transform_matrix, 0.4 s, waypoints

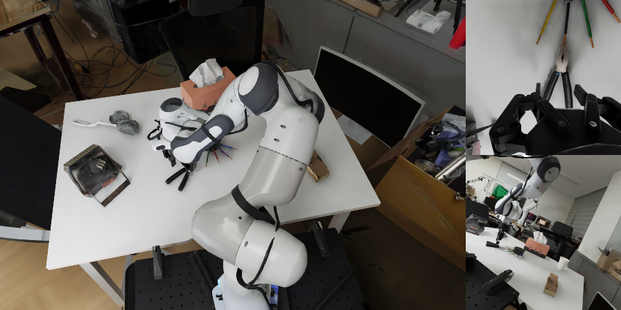R 496 196 43, 1 3 -100, -57 -82 -3, 68. Camera -303 51 1146, 61 -4 -79, -7 -100 0
matrix: 0.824 -0.566 0.010 0.496 -0.566 -0.824 0.031 0.196 -0.010 -0.031 -0.999 0.043; gripper: 0.068

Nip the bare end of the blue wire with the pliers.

matrix: 0.671 -0.741 -0.005 0.474 -0.741 -0.671 0.000 0.232 -0.004 0.003 -1.000 0.041; gripper: 0.037
